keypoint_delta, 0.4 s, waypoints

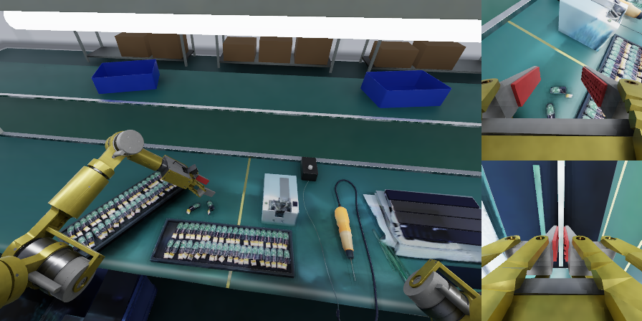R 679 733 207, 0 100 1, -10 1 -99, 7. L -127 662 564, 63 75 20, 40 -9 -91, 63. Base. Camera 781, -1 68 73, 100 1 0

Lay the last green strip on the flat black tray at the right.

R500509500500501509498501490 L500500500502500496498501504 B500500500
